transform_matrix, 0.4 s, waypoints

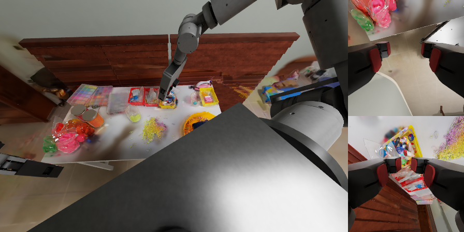R 611 -256 100, 27 15 -95, -50 87 0, 31. L 447 370 218, -1 1 -100, -71 -70 0, 106. Base. Head -32 58. Camera 131 -31 688, 44 -28 -85, -53 -85 0
right matrix: -0.824 -0.496 0.272 0.611 -0.472 0.868 0.153 -0.256 -0.312 -0.002 -0.950 0.100; gripper: 0.031
left matrix: 0.702 -0.712 -0.006 0.447 -0.712 -0.702 0.013 0.370 -0.013 -0.005 -1.000 0.218; gripper: 0.106
base: 0.000 0.000 0.000
head: -0.557 1.013

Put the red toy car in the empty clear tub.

right gripper: 0.000
left matrix: 0.701 -0.713 -0.007 0.447 -0.713 -0.701 0.012 0.370 -0.014 -0.004 -1.000 0.218
head: -0.557 1.011
